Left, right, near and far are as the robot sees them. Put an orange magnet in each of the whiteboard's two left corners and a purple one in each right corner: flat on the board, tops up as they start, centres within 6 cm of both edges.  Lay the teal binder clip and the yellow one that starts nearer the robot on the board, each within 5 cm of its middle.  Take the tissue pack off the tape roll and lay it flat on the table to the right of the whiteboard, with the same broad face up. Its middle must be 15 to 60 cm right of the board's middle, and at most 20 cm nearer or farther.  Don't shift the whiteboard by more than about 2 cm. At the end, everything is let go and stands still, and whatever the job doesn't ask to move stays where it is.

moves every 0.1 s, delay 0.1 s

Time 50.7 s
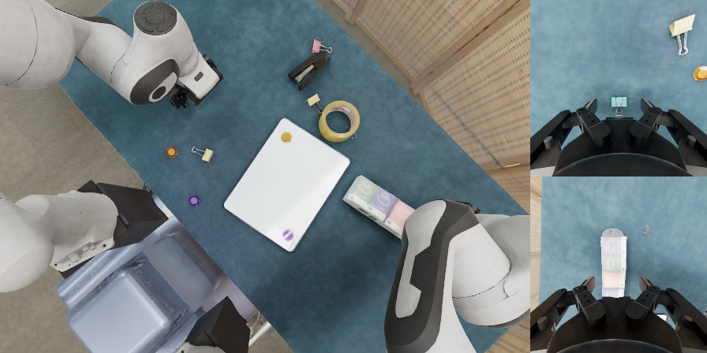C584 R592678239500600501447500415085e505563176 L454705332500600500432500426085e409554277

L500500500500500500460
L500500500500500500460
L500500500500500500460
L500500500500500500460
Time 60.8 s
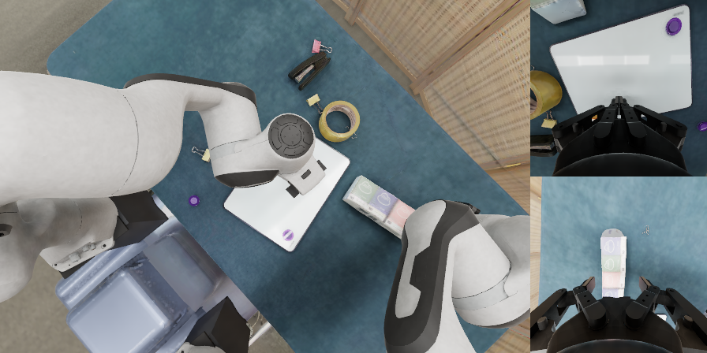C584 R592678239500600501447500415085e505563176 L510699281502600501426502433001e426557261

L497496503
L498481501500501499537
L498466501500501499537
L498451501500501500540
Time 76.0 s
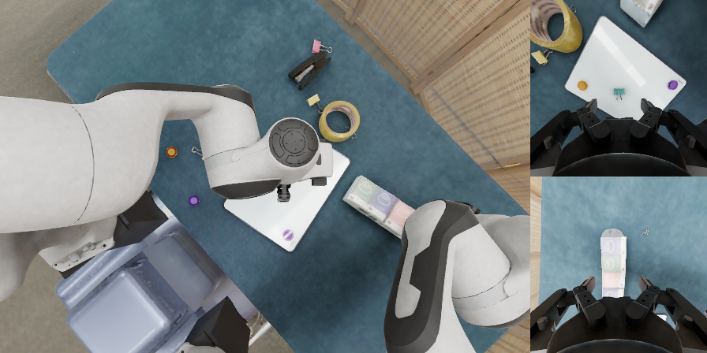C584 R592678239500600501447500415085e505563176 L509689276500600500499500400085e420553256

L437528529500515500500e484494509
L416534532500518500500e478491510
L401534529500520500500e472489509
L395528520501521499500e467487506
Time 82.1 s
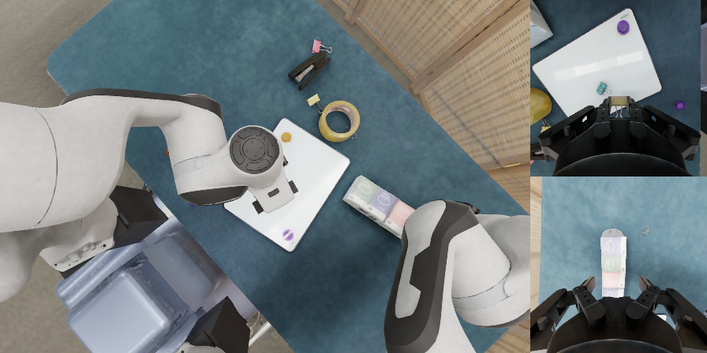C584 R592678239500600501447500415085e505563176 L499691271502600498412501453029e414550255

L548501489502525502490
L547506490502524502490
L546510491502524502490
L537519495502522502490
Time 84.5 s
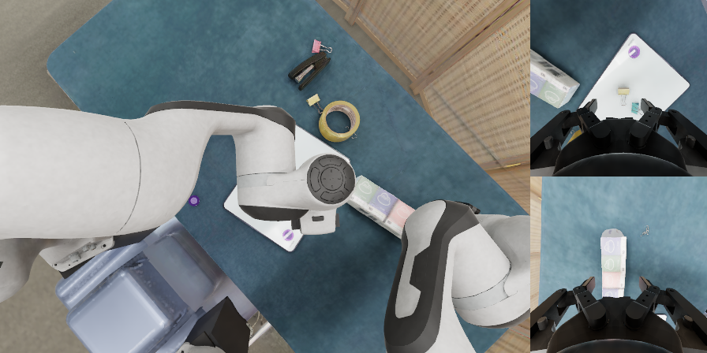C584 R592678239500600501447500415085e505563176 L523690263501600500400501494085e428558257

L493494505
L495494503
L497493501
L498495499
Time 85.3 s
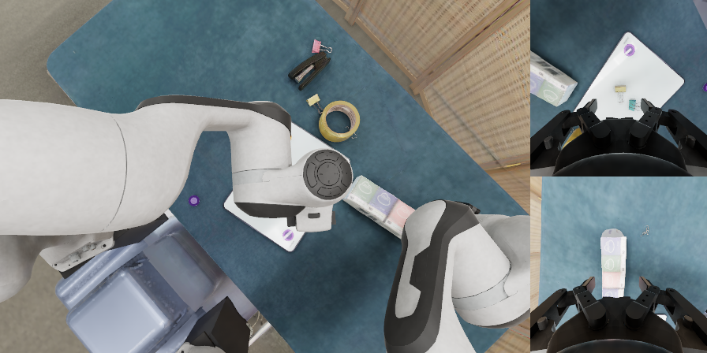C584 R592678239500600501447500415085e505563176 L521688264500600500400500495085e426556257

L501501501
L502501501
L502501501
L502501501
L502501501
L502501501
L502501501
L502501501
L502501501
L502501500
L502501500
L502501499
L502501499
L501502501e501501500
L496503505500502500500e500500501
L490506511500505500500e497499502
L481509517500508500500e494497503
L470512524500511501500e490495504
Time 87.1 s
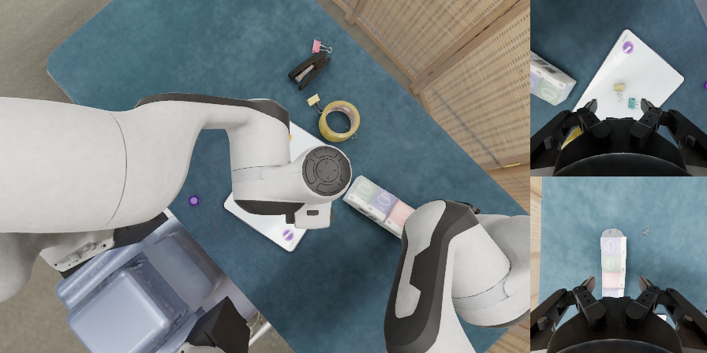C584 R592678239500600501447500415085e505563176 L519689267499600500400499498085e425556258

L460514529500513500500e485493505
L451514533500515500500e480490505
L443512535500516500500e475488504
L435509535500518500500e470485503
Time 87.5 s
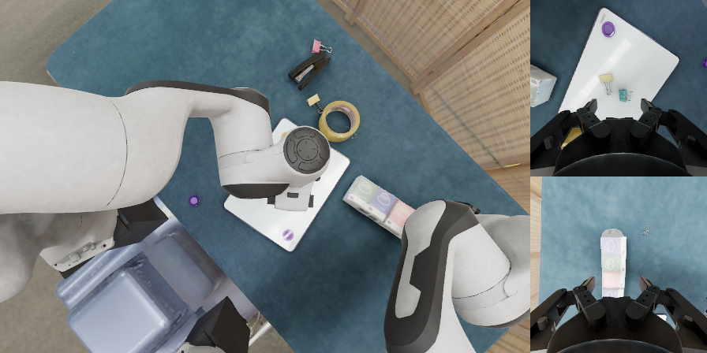C584 R592678239500600501447500415085e505563176 L511694275497600500401497511085e424556260

L429507533499519500500e467484501
L424507530499520499500e465483499
L420507527499521499500e464483497
L418507522500521499500e463484495
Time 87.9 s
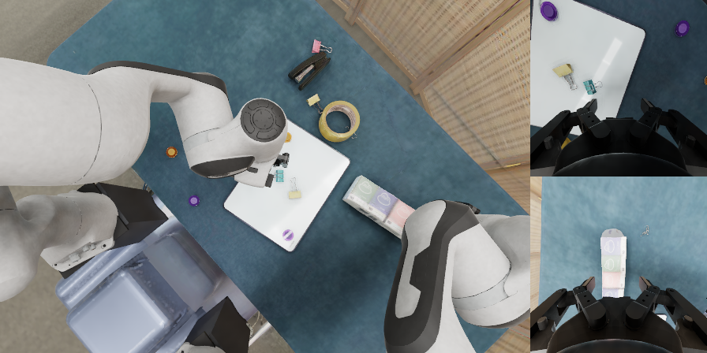C584 R592678239500600501447500415085e505563176 L493700287496600499405496530085e419554262

L418506516499521499500e463485494
L419505511499521499500e464485492
L421504506499520499500e464486491
L425503502499519498500e465487490
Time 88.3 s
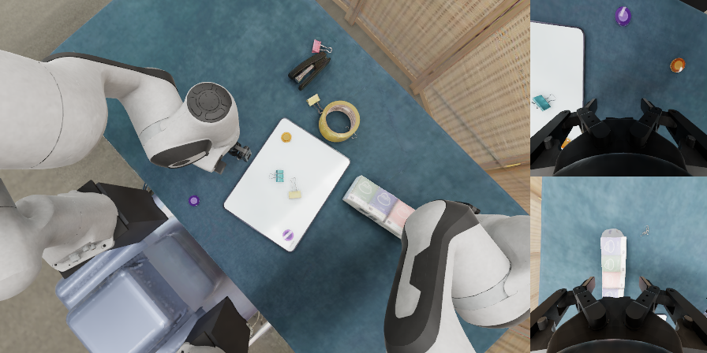C584 R592678239500600501447500415085e505563176 L470704293495600497413497549085e412551263

L429502498499518498500e467488489
L435501495500517498500e469489487
L442500492500516498500e471490486
L450498490500514498500e474491486
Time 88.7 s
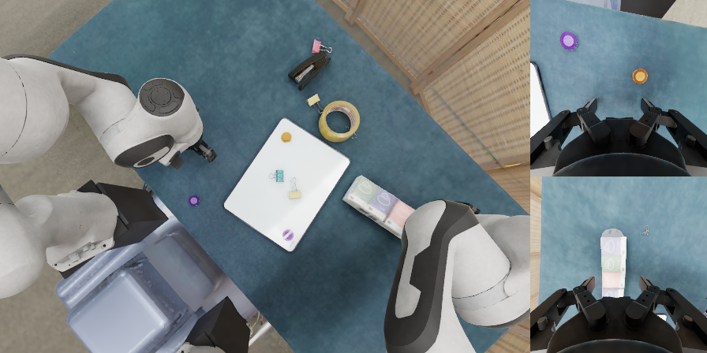C584 R592678239500600501447500415085e505563176 L451707295494600496423498564085e405549263

L458497490500512498500e476492486
L467496491501509498500e479493487
L476495493501506498500e482494488
L485495495501504498500e486495489
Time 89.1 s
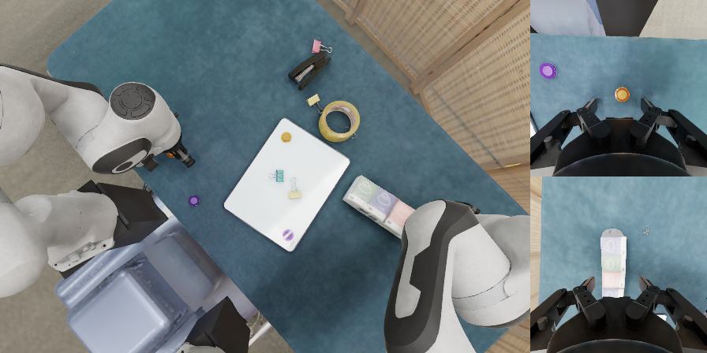C584 R592678239500600501447500415085e505563176 L438708293494600495431499572085e401547262

L492495495501503498500
L496495496501502498500
L497495496
L496495495
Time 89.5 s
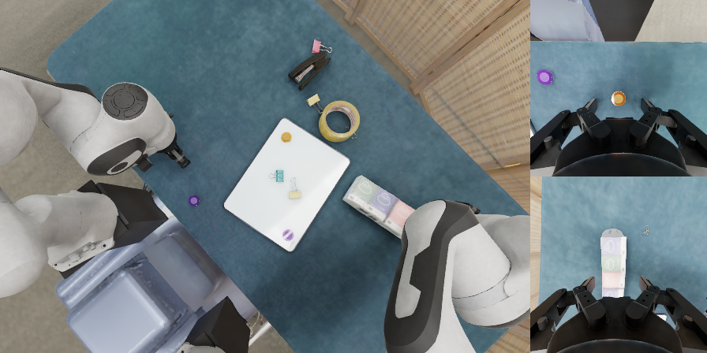C584 R592678239500600501447500415085e505563176 L437708293494600495432500573085e400547261

L497495495
L497495495
L498496496
L499497497
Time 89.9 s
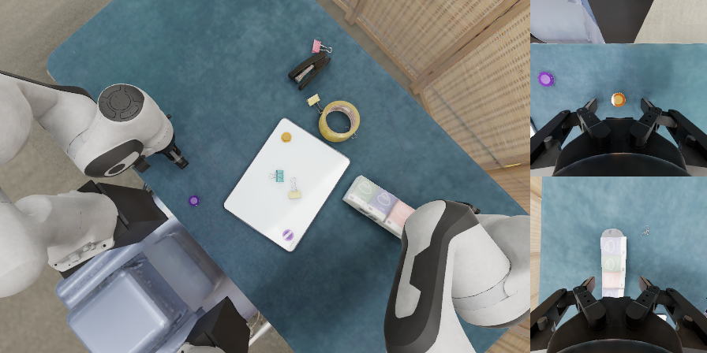C584 R592678239500600501447500415085e505563176 L437707292495600496432500574085e399547260

L500499498
hold
hold
L501502501
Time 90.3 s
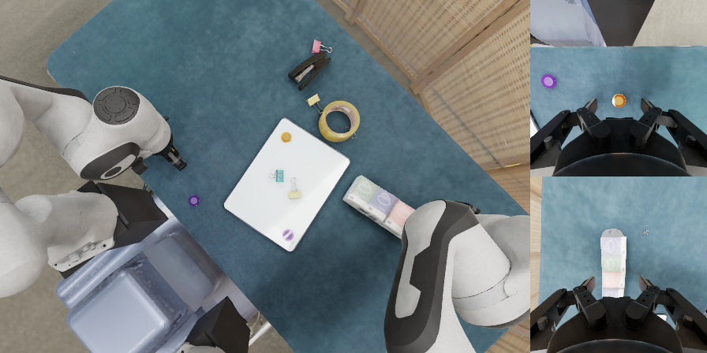C584 R592678239500600501447500415085e505563176 L436706292496600496433500574085e398546258

L501502501
L501502501
L501502501
L501502501
L501502501
L501502501
L501502501
L501502501
L501502501
L501502501
L501502501
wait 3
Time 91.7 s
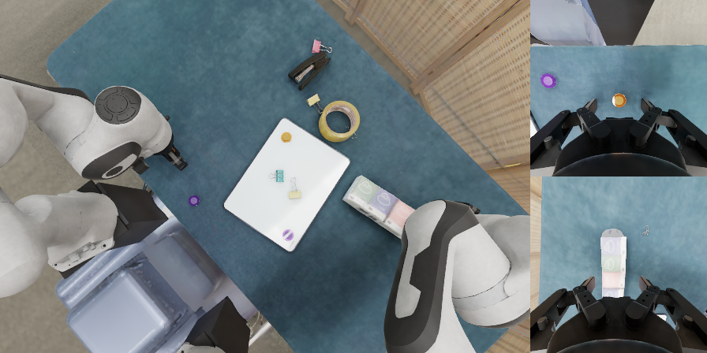C584 R592678239500600501447500415085e505563176 L437707292496600496433500574085e398546259

hold
L499499500501500500460
L499499500501500500460
L499499500501500500460
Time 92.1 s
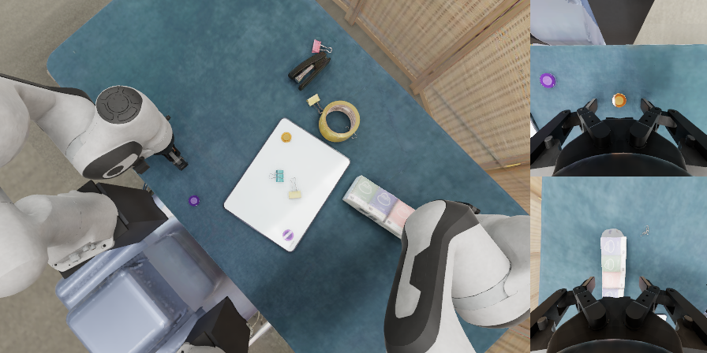C584 R592678239500600501447500415085e505563176 L437707292496600496433500574076e399546259

L499500499500500500460
L499500499500500500460
L499500499500500500460
L499500499500500500471
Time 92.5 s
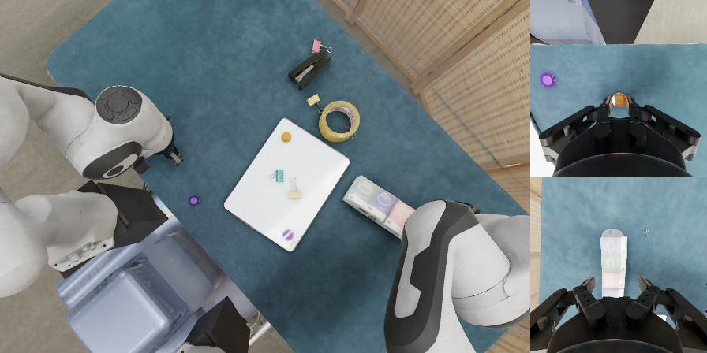C584 R592678239500600501447500415085e505563176 L437707292496600496433500574028e399546259

L499500499500500500473
L499500499500500500473
L499500499500500500473
hold
L505489495
L511477490
L521472483
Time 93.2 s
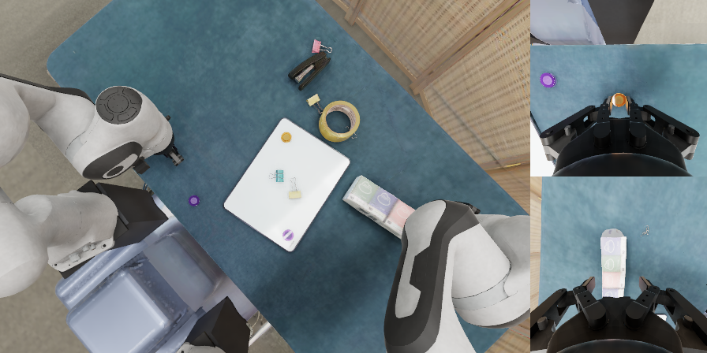C584 R592678239500600501447500415085e505563176 L437707292496600496433500574027e398546258

L531467478
L538471475
L541477472
L541484471
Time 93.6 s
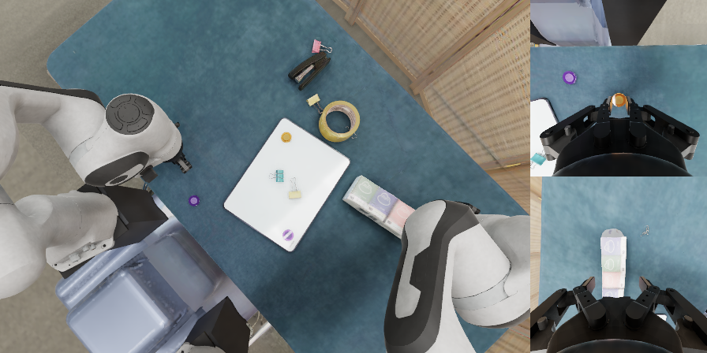C584 R592678239500600501447500415085e505563176 L444701286495600497433499575027e394545252

L541490470
L541493470
L541495470
L542498470498499501490
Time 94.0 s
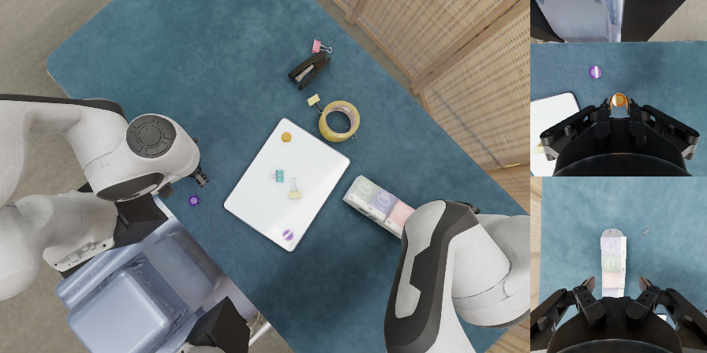C584 R592678239500600501447500415085e505563176 L455698278497600499434499575027e395545249

L542500470497499502490
L543501470497499502490
L543502470497499502490
L543504471497499502490
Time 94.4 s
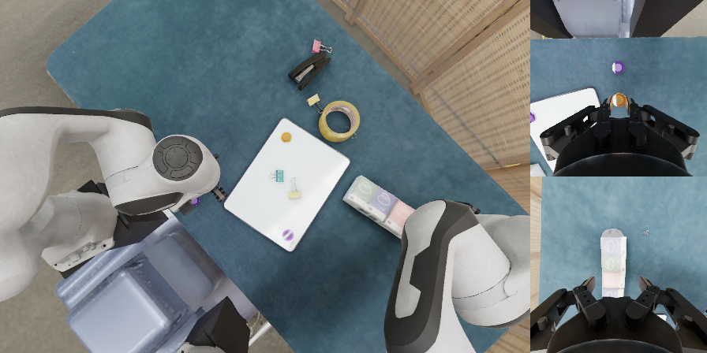C584 R592678239500600501447500415085e505563176 L466697269497600498434499575027e400546250

L542506472498499502490
L537509476
L533512479
L527514485
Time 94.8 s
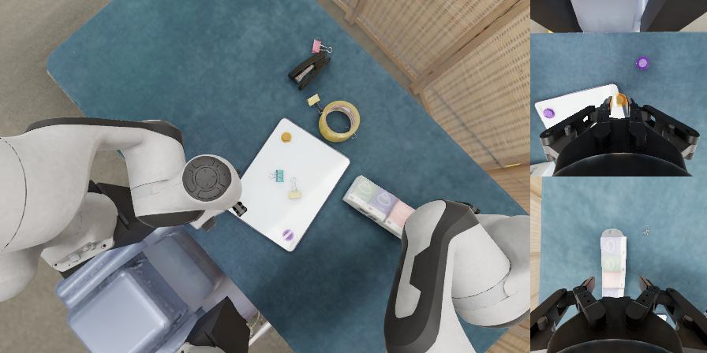C584 R592678239500600501447500415085e505563176 L477699261498600497433501574027e407548251

L522515489
L516513494
L511511498
L508508501
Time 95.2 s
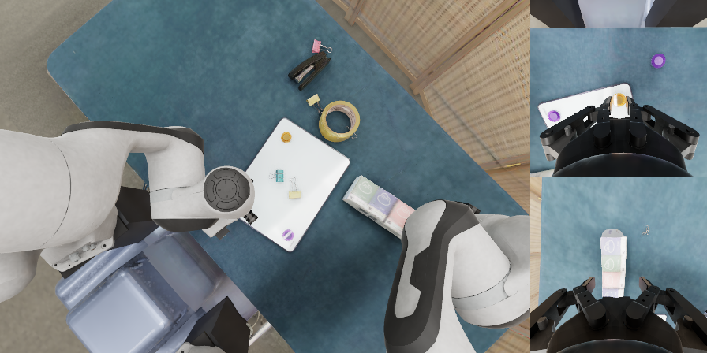C584 R592678239500600501447500415085e505563176 L482703257496600496433500574027e414550254

L506505503
L506502504501500500531
L506500504501500500531
L507497504501500500531
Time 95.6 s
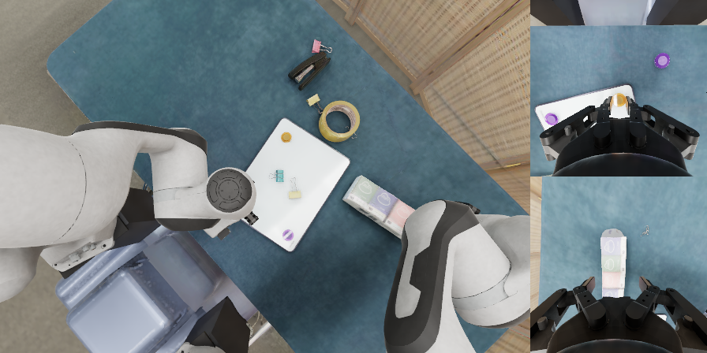C584 R592678239500600501447500415085e505563176 L482705256496600496433500574031e416551255

L507496504501501500523
L506480504501501500537
L506465504501501500527
L504453503501501500527
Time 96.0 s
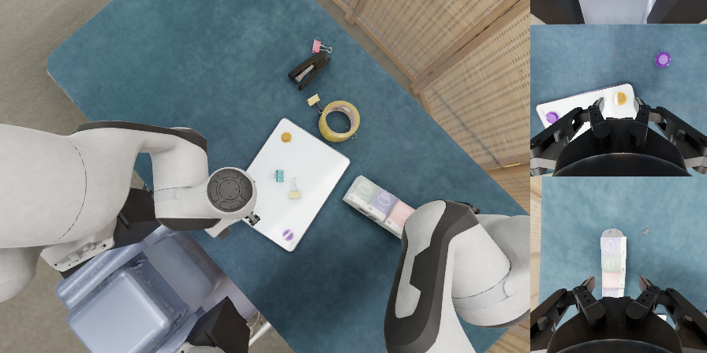C584 R592678239500600501447500415085e505563176 L483704257496600496432500574065e415551255

L502443503500501500514
L500452502
L498465502
L497479501
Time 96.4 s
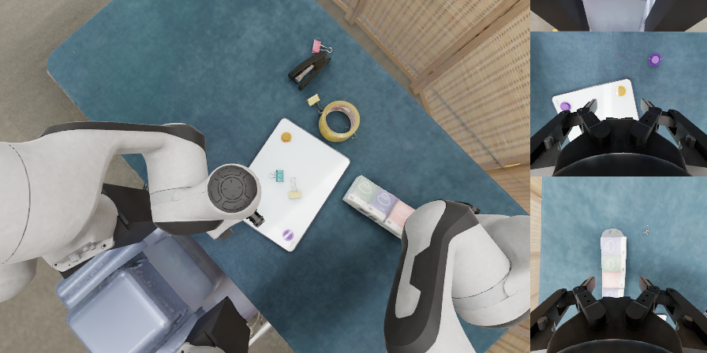C584 R592678239500600501447500415085e505563176 L485693257496600497432500574085e407548251

L495490499
L495494498
L496494499
L497494500
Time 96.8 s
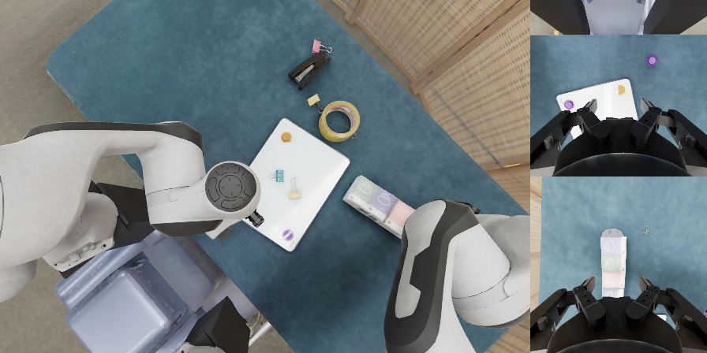C584 R592678239500600501447500415085e505563176 L484691257496600496433500574085e404547249

L498494501
L499495501
L499498501
hold
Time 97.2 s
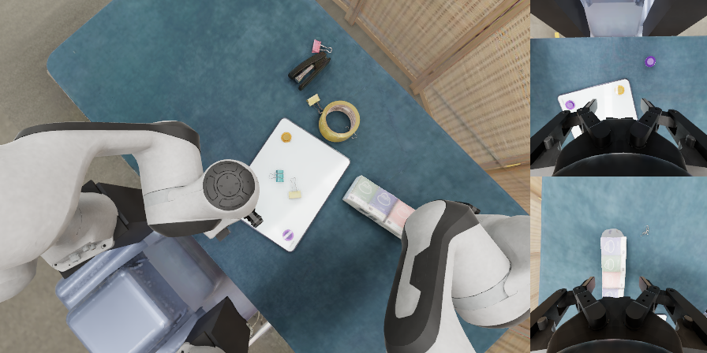C584 R592678239500600501447500415085e505563176 L484689257496600496433500574085e403546248

hold
L501502500
L501502500
L502501500
L502501500
L502501500
L502501500
L502501500
L502501500
L502501500
L502501500
L502501500
L502501500
L502501500
L498504500500501500500e503501501
L487512502501507500500e503501502
L471524504501515500500e503501503
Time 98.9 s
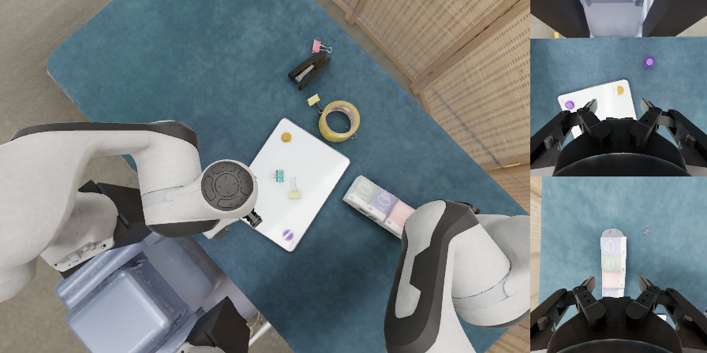C584 R592678239500600501447500415085e505563176 L483689257496600496434500575085e402546248

L453535506501523500500e502501504
L437541507501528500500e501500505
L428541505502531500500e499500505
L428535501502531500500e498500504
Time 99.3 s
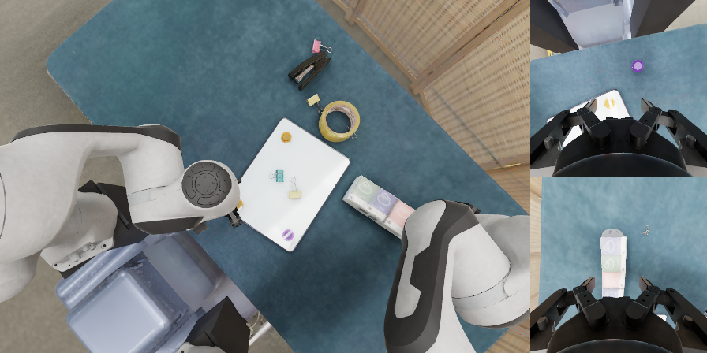C584 R592678239500600501447500415085e505563176 L472698259495600496451501587085e403546249

L437527497501528500500e497499503
L454517495501522499500e496499502
L474508496501514499500e496499501
L489502497501508499500
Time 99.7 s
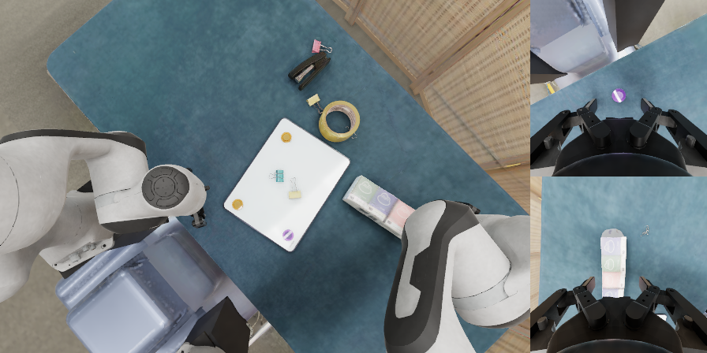C584 R592678239500600501447500415085e505563176 L454707259494600498473500596085e403547250

L497500497501505499500
L499499498501504499500
L499499499501504499500
L498499499501503499500
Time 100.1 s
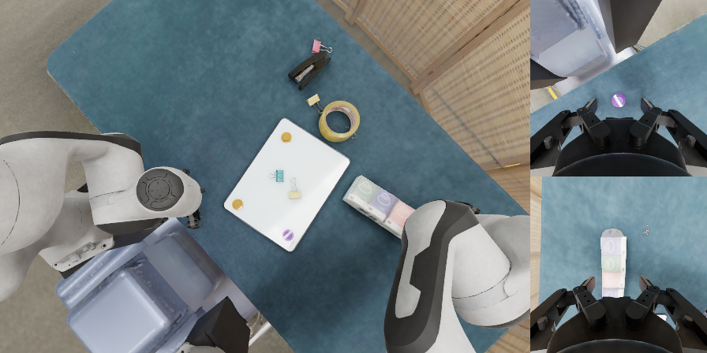C584 R592678239500600501447500415085e505563176 L453707259494600498476500597085e403547250

L498499499
L497499499
L497499498
L498499499
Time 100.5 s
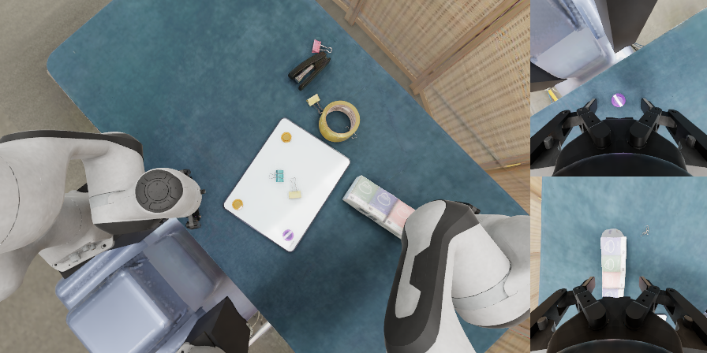C584 R592678239500600501447500415085e505563176 L452707259494600499479500598085e403547250

hold
hold
L500498500
L500498500
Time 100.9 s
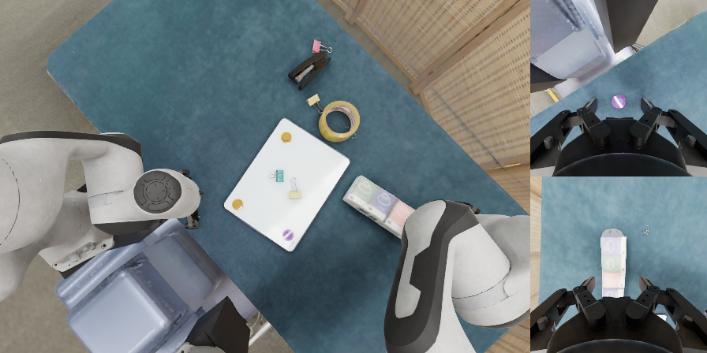C584 R592678239500600501447500415085e505563176 L452707259494600499479500598085e403547250

L500498500
hold
hold
hold
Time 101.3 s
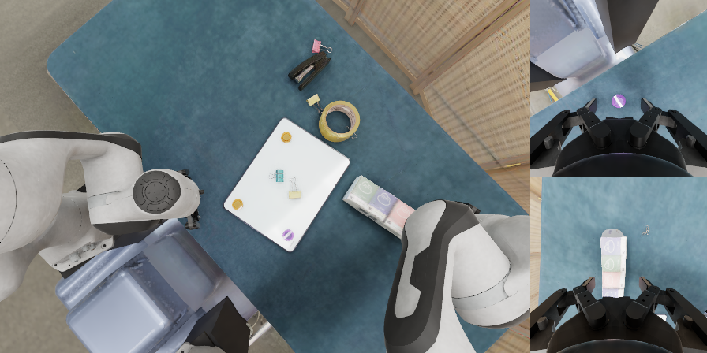C584 R592678239500600501447500415085e505563176 L452707259495600499478500598085e403546250

L500500500500501500460
L500501500500501500460
L500501500500500500460
L500501500500500500460
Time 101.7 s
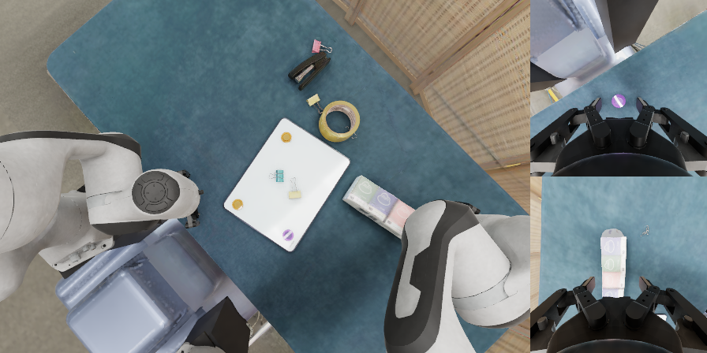C584 R592678239500600501447500415085e505563176 L452707259495600499479500598061e402546250

L500501500500500500460
L500501500500500500460
L500501500500500500471
L500501500500500500473
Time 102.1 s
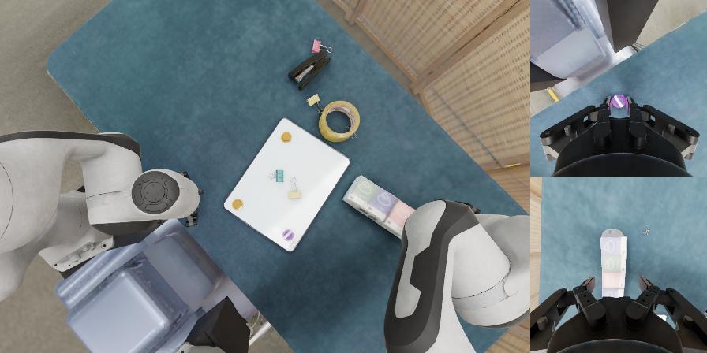C584 R592678239500600501447500415085e505563176 L452707259495600499479500598027e402546250

L500501500500500500473
L501487500500497500473
L502473500500494500490
L509461502500487500490
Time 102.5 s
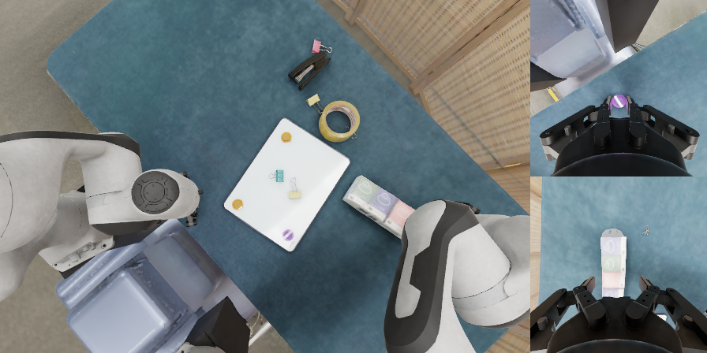C584 R592678239500600501447500415085e505563176 L452706259495600499478500597027e400546250

L517453504500483500490
L529457507500479499490
L538466509499478499490
L544480510499477500490
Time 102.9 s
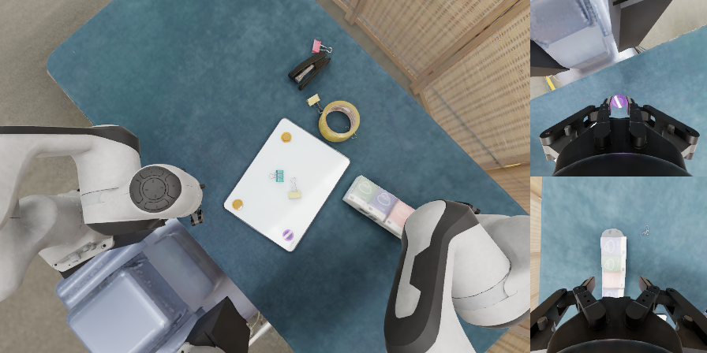C584 R592678239500600501447500415085e505563176 L458694261496600500460499592027e389544247

L547492510498477501490
L549500510497477502490
L551506509496477503490
L552510509496476504490
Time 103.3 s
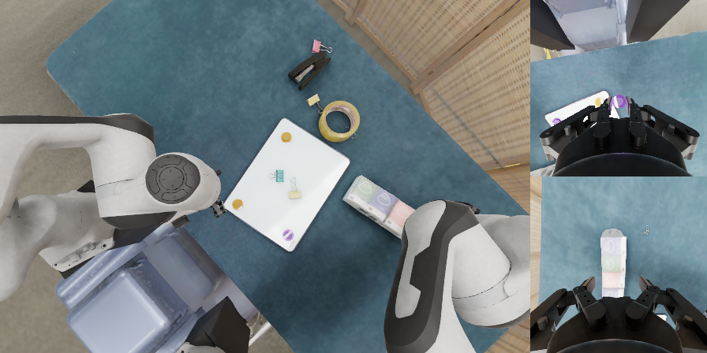C584 R592678239500600501447500415085e505563176 L469689264499600500443499582027e390545247

L553511509496476504490
L554511508496476504490
L554510509496477503490
L554509509496477503490
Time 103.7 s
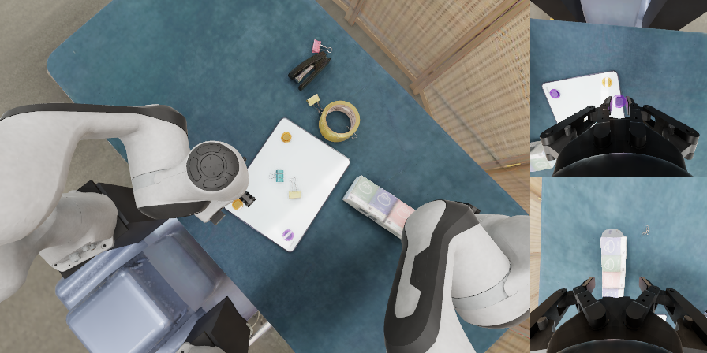C584 R592678239500600501447500415085e505563176 L482690267499600499425499567027e402546250

L554509510496477503490
L554508510496477503490
L554509511496477502490
L554509511496476502490
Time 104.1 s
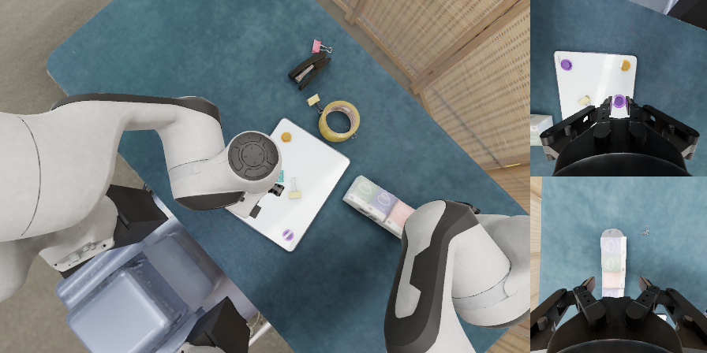C584 R592678239500600501447500415085e505563176 L496690270499600499412500548027e412549253

L554509511496476502490
L554509510496477502490
L555509509496477502490
L555509507495477502490
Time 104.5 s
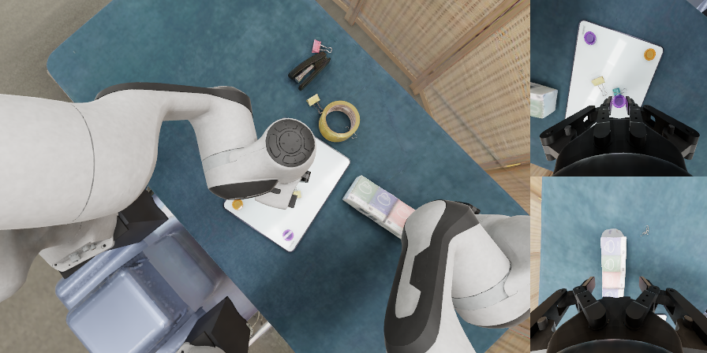C584 R592678239500600501447500415085e505563176 L510690275500600499404500527027e421554256

L556509506495477502490
L556509506496477502490
L556509507496477501490
L556509507496477501490
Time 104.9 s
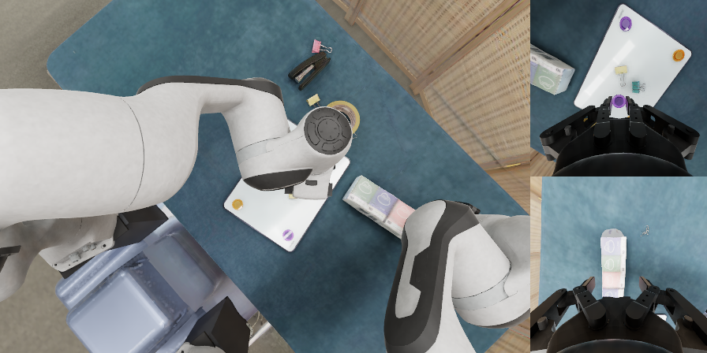C584 R592678239500600501447500415085e505563176 L524690279501600498400501504027e430559258

L556510507496477501490
L555515506496478501490
L554519506496478501490
L545528503496480501490
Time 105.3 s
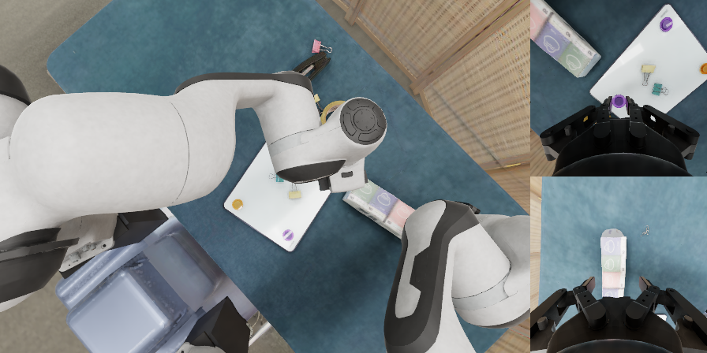C584 R592678239500600501447500415085e505563176 L537690282502600498402502481027e438566258

L536534500496481501490
L524535497496487501490
L516533496496492501490
L512525495496496501490
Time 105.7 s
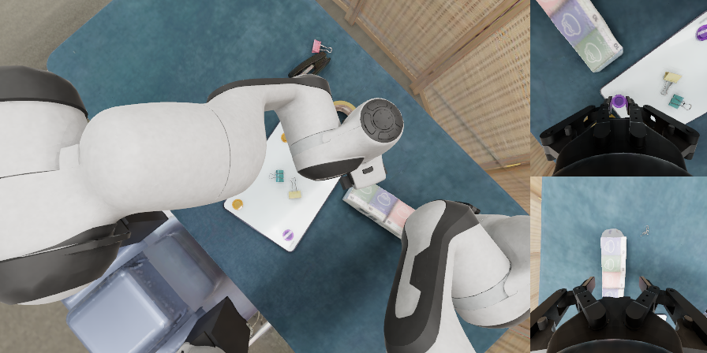C584 R592678239500600501447500415085e505563176 L545699284501600498407500464027e446574259

L511518496497497500490
L511512495497498499490
L510510495497499499490
L510508495497499499531
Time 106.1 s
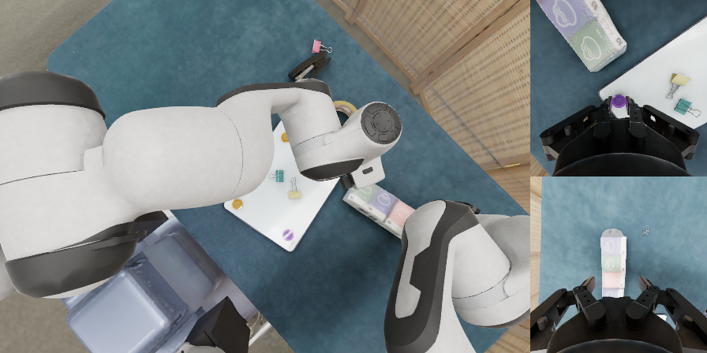C584 R592678239500600501447500415085e505563176 L545702284500600498407499463027e448577259

L510507495497499499531
L510505495497499499531
L509504495497499499523
L507483496497499499537
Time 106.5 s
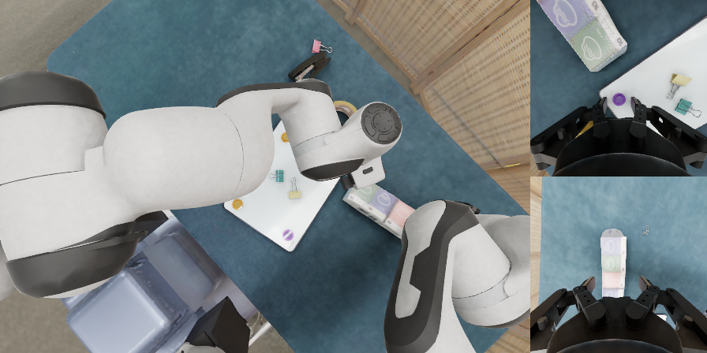C584 R592678239500600501447500415085e505563176 L546702284501600498407500463058e448576259

L505462497497499499527
L493447504497499499527
L479437510496499500516
L464437517496500500500
